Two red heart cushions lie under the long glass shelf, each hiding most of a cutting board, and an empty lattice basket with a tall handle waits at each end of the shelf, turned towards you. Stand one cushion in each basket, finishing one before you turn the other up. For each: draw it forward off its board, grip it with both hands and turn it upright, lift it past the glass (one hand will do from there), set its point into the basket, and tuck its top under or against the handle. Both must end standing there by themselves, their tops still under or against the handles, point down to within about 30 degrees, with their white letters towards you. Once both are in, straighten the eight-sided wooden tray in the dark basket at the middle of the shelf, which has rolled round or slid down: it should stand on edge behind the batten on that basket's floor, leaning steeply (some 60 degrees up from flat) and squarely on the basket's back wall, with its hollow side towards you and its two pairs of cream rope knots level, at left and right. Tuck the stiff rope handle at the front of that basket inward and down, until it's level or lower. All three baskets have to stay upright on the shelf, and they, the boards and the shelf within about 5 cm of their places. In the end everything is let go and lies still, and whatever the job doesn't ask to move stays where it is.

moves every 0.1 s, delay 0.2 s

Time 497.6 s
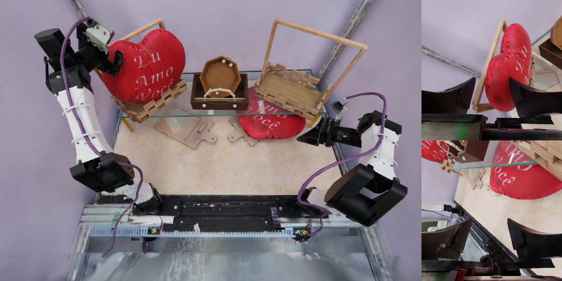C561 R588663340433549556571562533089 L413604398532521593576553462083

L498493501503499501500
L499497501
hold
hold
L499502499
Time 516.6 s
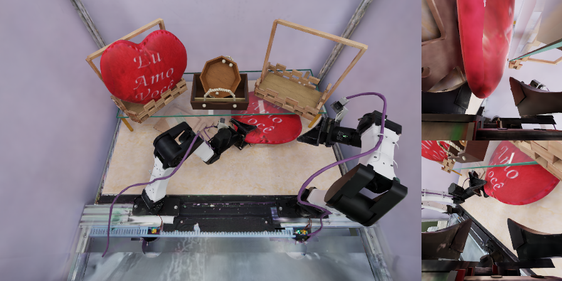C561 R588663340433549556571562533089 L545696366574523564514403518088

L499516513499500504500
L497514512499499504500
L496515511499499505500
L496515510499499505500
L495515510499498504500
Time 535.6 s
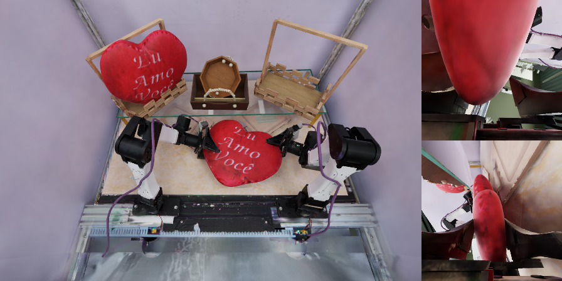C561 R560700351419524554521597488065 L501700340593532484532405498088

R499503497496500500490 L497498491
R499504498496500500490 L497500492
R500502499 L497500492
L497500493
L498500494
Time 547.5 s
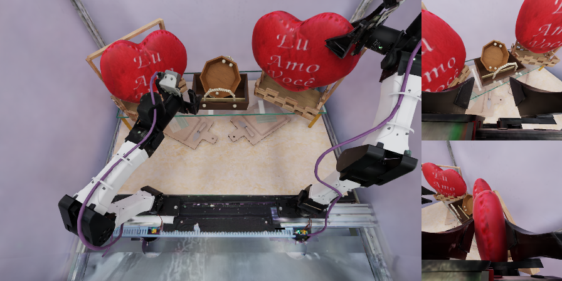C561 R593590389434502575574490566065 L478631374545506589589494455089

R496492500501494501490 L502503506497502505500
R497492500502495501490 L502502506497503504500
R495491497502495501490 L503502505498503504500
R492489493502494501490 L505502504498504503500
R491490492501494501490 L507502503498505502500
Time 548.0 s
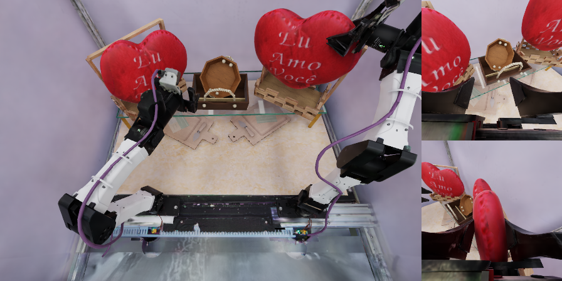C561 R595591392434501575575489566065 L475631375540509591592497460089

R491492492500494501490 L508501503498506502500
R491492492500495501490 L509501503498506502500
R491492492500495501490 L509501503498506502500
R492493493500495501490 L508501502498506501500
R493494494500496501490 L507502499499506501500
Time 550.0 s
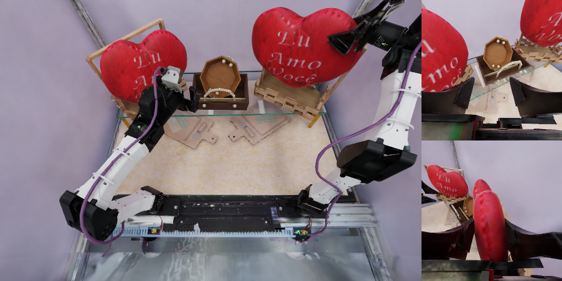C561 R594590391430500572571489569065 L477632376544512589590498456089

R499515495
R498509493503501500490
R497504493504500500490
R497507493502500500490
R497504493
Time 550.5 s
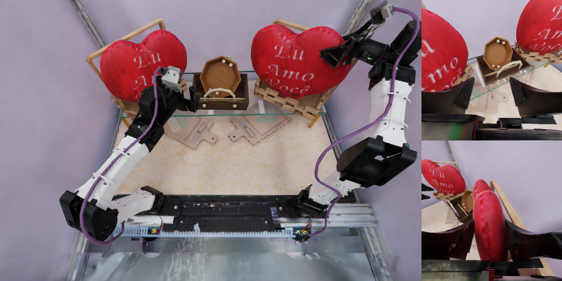C561 R595604393432502574574497568065 L477632376544512589590498456089

R498503495
R498504495502500501490
R499506495
R499505495501500501490
R499501494
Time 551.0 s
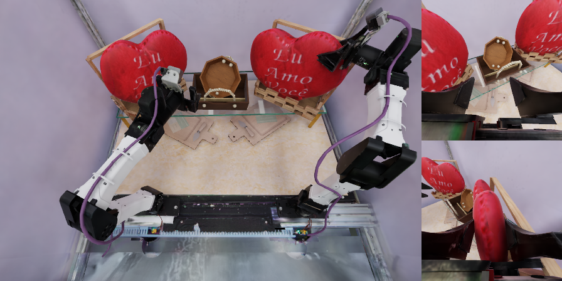C561 R595608394433502574574498567065 L477632376544512589590498456089

R499501493501500501490
R499504494
R499502493
R498500493
R498500493
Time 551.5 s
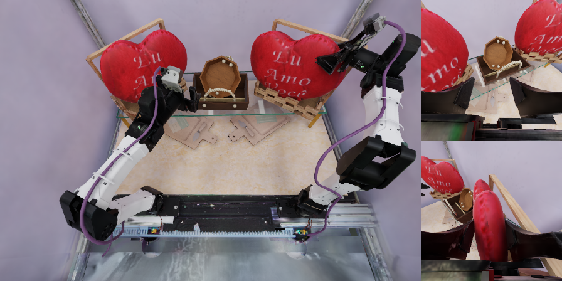C561 R596611394433501574574498567065 L477632376544512589590498456089

R498499493
R498500493
R498499493
R498499493
R499500495
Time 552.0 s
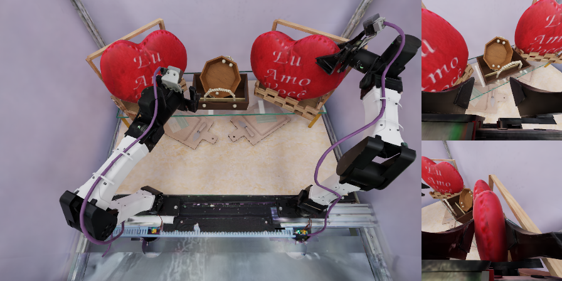C561 R596611394433500575575498567065 L477632376544512589590498456089

R499500497
hold
hold
hold
R500501500498500501520
R500501500498500501520
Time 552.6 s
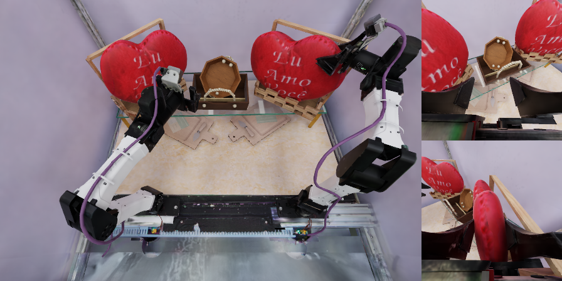C561 R596611393434500575575498566065 L477632376544512589590498456089

R500501500499500500518
hold
hold
hold
hold
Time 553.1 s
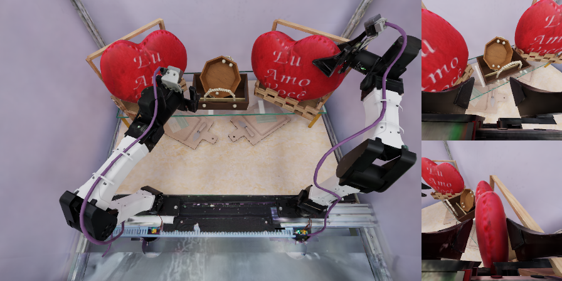C561 R596611393434500575575499566083 L477632376544512589590498456089

R501490497503503492500
R502481493507505485500
R504475492509508478500
R506476492510510474500
R509485495509512473500
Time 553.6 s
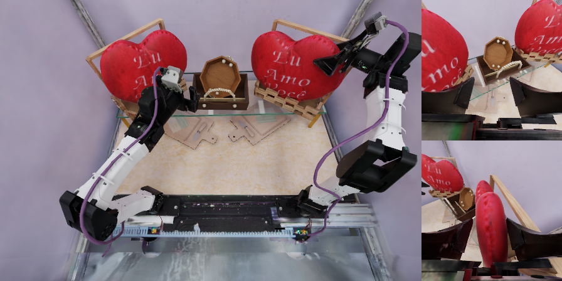C561 R596608392435503576575493565083 L477632376544512589590498456089

R512495499507513473500
R515502504505513474500
R517502508506513473500
R518502513505509478500
R516505517504506484500
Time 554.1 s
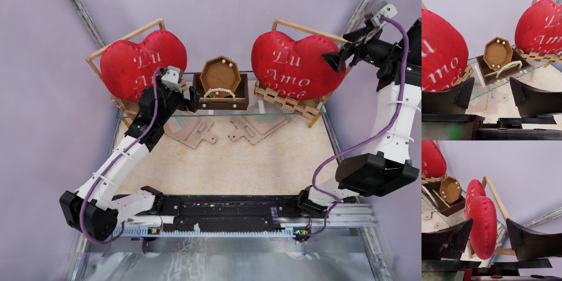C561 R599598388447511584576462552083 L477632376544512589590498456089

R513507519502503489500
R512512521500502493500
R510512520500501495500
R509509518500501495500
R508507517501501495500
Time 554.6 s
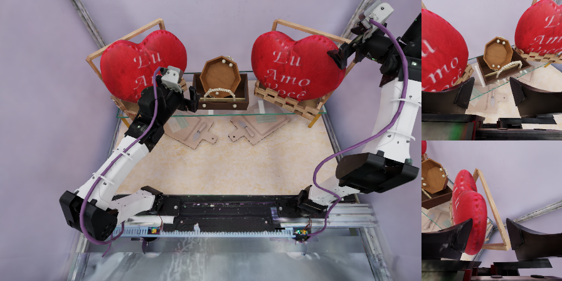C561 R603597391455515588571446545083 L477632376544512589590498456089

R508505517501501495500
R507507515501501497500
R505507513
R504507511
R504507511
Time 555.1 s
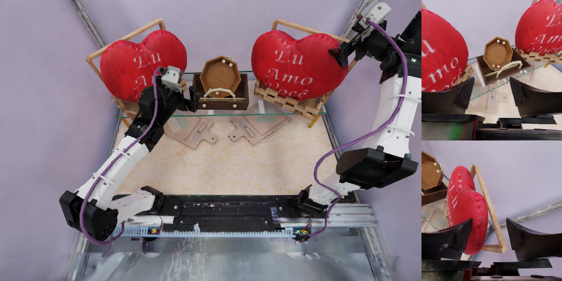C561 R604597393456515588569442544083 L477632376544512589590498456089

R504507511
R504507511
R504506510
R503504508
R500501504
R500500502
hold
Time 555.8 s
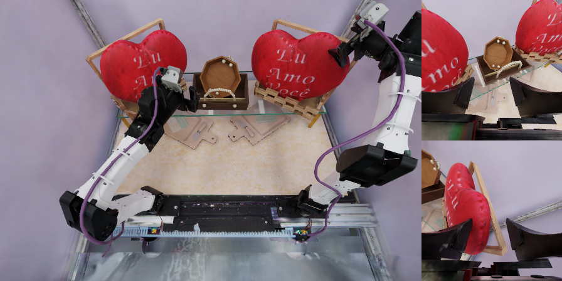C561 R605599396456516589569443544083 L477632376544512589590498456089

hold
hold
R496497496499500502500 L500500500500500500460
R493494491497500504500 L500500500500500500460
R487486481495501508500 L500500500500500500460
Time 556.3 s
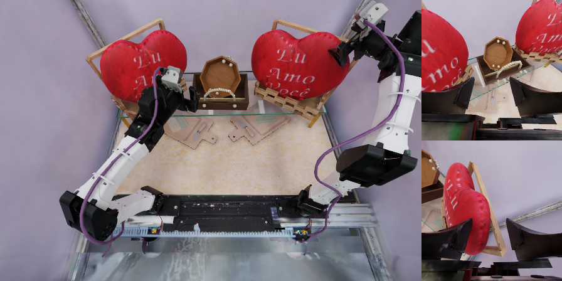C561 R605599396457516589569442544083 L477632376544512589590498456083

R480479470493502512500 L500500501500500500483
R471480461491501513500 L500500500500500500488
R464485453490500512500
R460487449490500511500
R459500455489499509500
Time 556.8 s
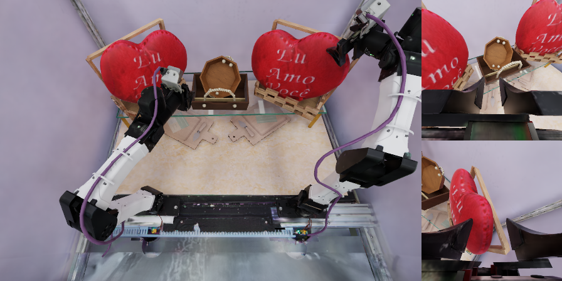C561 R601597393457517589573449545083 L477632376544512589590498456035

R460516464486498508500
R462533474482497507500
R476532484483499506500
R478534486484499504500 L503506514500501501500
R476532485485498503500 L506512527501503501500
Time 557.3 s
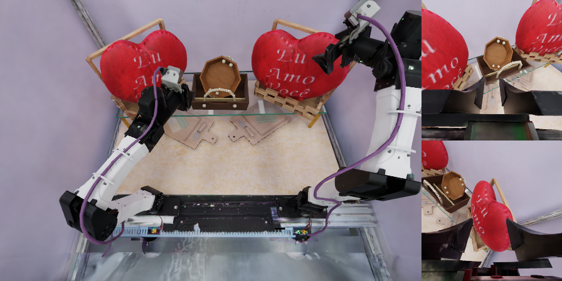C561 R585596381451521584573457553083 L477632376544512589590498456035

R468536483484496503500 L509517540501505502500
R475526483487497503500 L511513533502505502500
R476525482487498502500 L513508532504507501500
R476525481488498502500 L514500532508508500500
R468530480486496501500 L514501540509509500500
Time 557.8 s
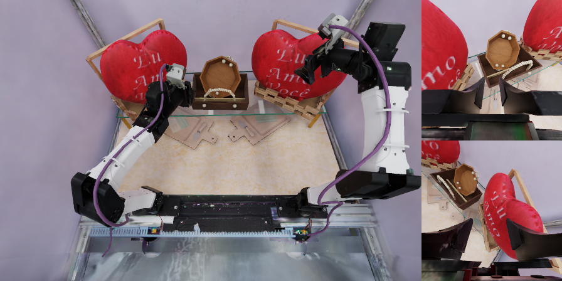C561 R576608381447533578571467562083 L477641386543518588590499456034

R476525481488497502500 L512503533507507501500
R478523483488497501500 L513507532506508501500
R478527484488497501500 L513504532508509500500
R471532483486496500500 L512503540509509500500
R476528485487497501500 L510505532508508500500
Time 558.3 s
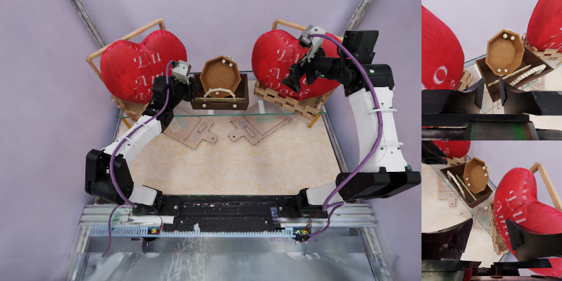C561 R565616379443541571566473570083 L480646398548516586587501451035

R478527486487497500500 L511507531507508501500
R478530487487498500500 L512506532509509500500
R471539486484496499500 L513505539510509500500
R476534487485497500500 L510506531508507500500
R478532489486498500500 L512506523506506501500
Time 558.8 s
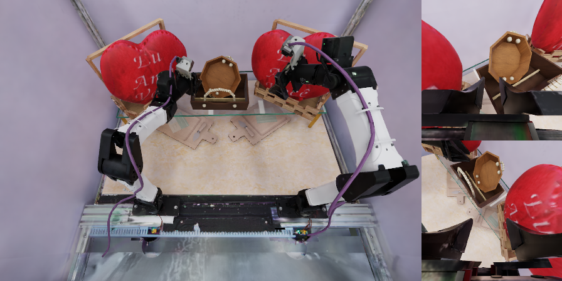C561 R555625376439549562561479576083 L482651411554512584584504446035

R478532488486498499500 L516499518506505500500
R474534486486497499500 L518494519507505500500
R478529488488497499500 L516497516505504500500
R483527490489499500500 L516503511503504500500
R487521492491500500500 L516503508502504501500
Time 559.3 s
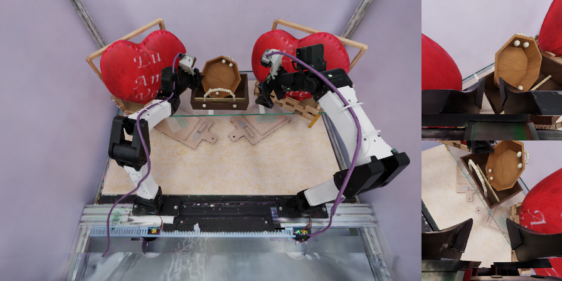C561 R543636374436558551555488583083 L485653422556508583582506444034

R486518491492499500500 L517501507502504500500
R486516493493499500500 L517500506502504500500
R489514494493499501500 L516502504501503500500
R492512494494500501500 L514503503501503501500
R493511494494500501500 L513504503
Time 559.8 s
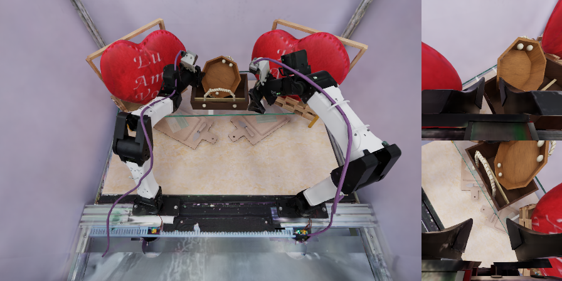C561 R537643372436563544552493585083 L486653425556506582582507443035

R493510494495500501500 L513505503
R492510494495500501500 L514506503
R493510494495500501500 L514507503
R495508495495500501500 L513506502
R497506496496500501500 L512507501
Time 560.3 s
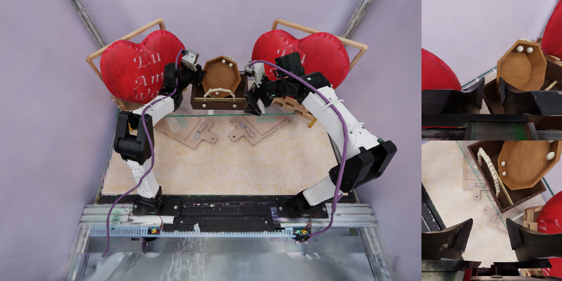C561 R535646372436564542551495586083 L487652427557505582582508443035

R499504496496501501500 L511507500
R499503496497501501500 L510508500
R499502495497501501500 L510508500
R499502495497501501500 L510508500
R500502496497501501500 L509507499
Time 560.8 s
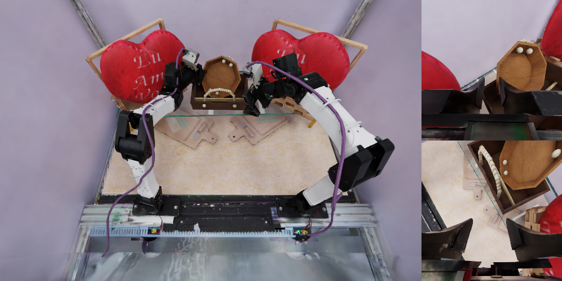C561 R534647372436565541551496586083 L488652427557505582582508443034

R500502496 L507504499
R501501497 L503500499
R501500497
R500499498
R500498498
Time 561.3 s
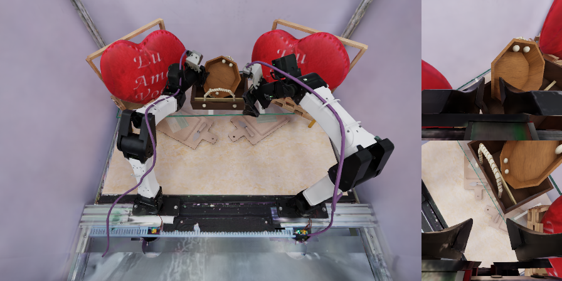C561 R533648371436566540552499585083 L491654427559506581580508441034

R500498498
R500499498
R500498498
R500499498
R500499498
R500499498
R500499498
R501499499500499500460 L499499500500500499465
R501499499500499500460 L499499500500500499465
R501498499500499500460 L499500500500500499478
R501498500501500500460 L498501501500499500495
R501498501501500500460 L498501501500499500495
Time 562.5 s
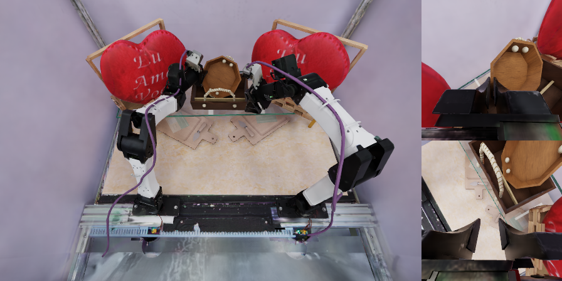C561 R533648370436566539552500586043 L491654426560506580579508440006

R501498502501500500476 L498501501500499500495
R501498502 L498501501
R500498501 L498501501
R500498501 L498501501
R500498501 L500493502502502506495
R500498501 L501486503504505512495
R500498501 L504481504506508518495
R499498501 L505479504507510522495
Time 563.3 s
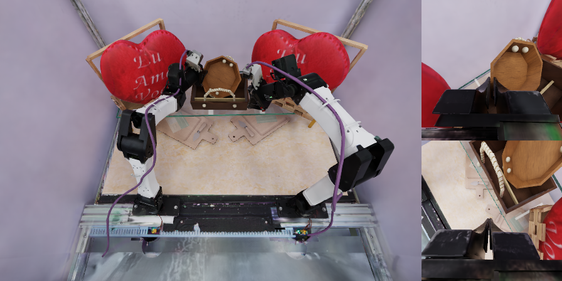C561 R533648370436566538551500586000 L492653426560506580579509439006

R500498501 L507481502508512523495
R500498501 L508485501508513524495
R500498501 L510490499507513525495
R499498500 L512494497507514525495
R499498500 L515497495506514526495
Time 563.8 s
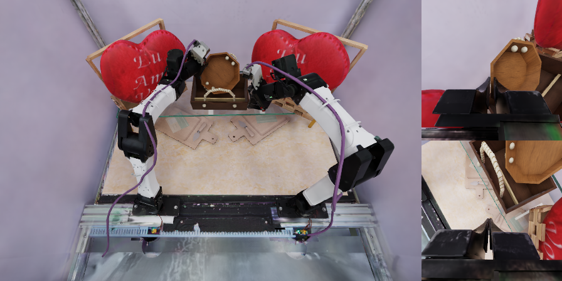C561 R533648370436566538551500586000 L493644429566514574568533434006

R500498501 L516500494506515526495
L517503493505515526495
L517506492504515527495
L517509490504515527495
L518511488504515527495
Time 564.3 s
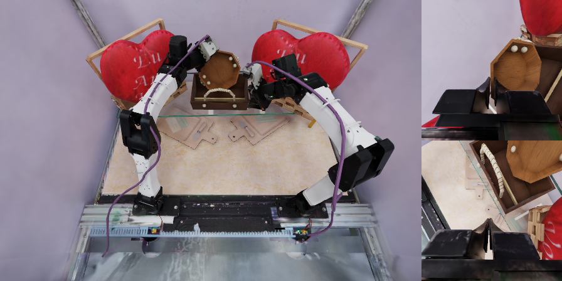C561 R533647370435566539551499586000 L497637429570524567546557432006

L516516487503514526495
L515515487502513523495
L513512488502511520495
L511512489502510517495
L511511488502509515495
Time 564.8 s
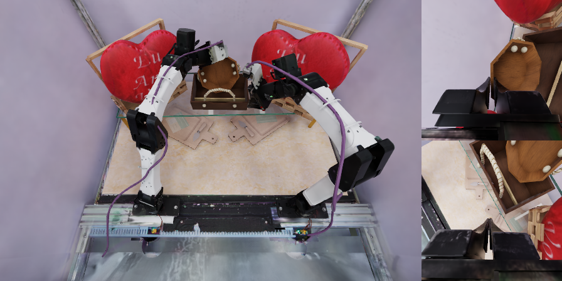C561 R533647370435566539551499586000 L501638428570539560519571432006

L511510489502509514495
L511506490502509511495
L510502492502507507495
L508501492501505504495
L507501493500504502495
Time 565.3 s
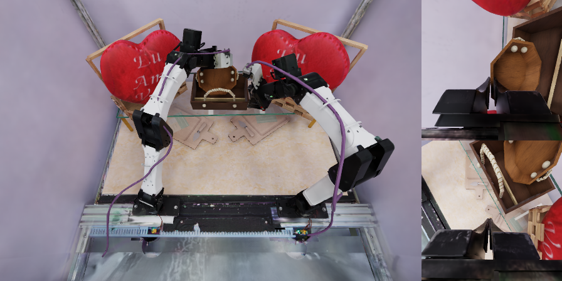C561 R533647370435566539551499586000 L503641426566549557501575434006

L506501493500504501495
L505501493499504501495
L506501493499503501495
L505501494499503501495
L504500495
